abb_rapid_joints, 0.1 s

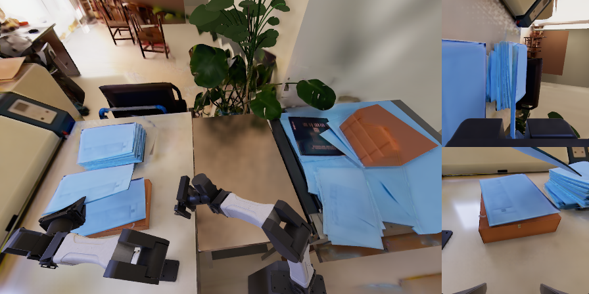R joints 57 116 77 9 -31 -16, 229 214 84, -3 90 -43, 100 3 -1, 74. L joints 88 64 43 -16 56 -58, 170 526 215, 84 42 -34, 30 15 94, 3. Camera -52 23 865, 62 4 -79, 8 -100 2
T_ROB_R: MoveAbsJ [56.9,116.4,76.9,9.4,-31.3,-15.9], vmax, fine, tool0;
T_ROB_R: g_MoveTo 74.0;
T_ROB_L: MoveAbsJ [88.1,64.3,43.3,-15.7,55.6,-58.0], vmax, fine, tool0;
T_ROB_L: g_MoveTo 2.9;

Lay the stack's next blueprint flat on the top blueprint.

T_ROB_L: MoveAbsJ [95.7,64.5,42.0,-34.5,63.5,-40.1], vmax, fine, tool0;
T_ROB_L: g_MoveTo 0.0;
